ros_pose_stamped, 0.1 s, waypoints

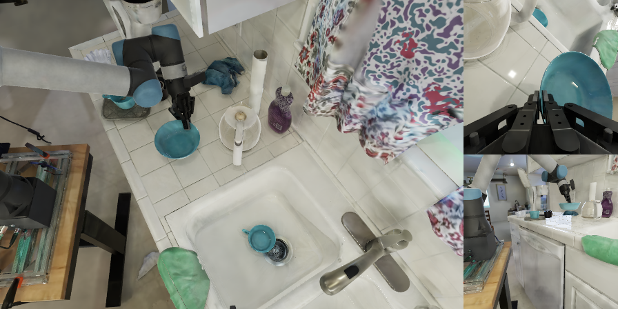R 603 169 127, 12 -60 -79, -45 -74 50, 4. Camera 703 -387 948, 4 46 -88, 100 -8 1
pose: {position: {x: 0.6028, y: 0.1688, z: 0.1272}, orientation: {x: 0.924, y: -0.202, z: 0.128, w: 0.299}}
gripper: {position: 0.0043}

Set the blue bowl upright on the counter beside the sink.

pose: {position: {x: 0.5857, y: 0.2064, z: 0.0817}, orientation: {x: 0.922, y: -0.211, z: 0.123, w: 0.302}}
gripper: {position: 0.0000}
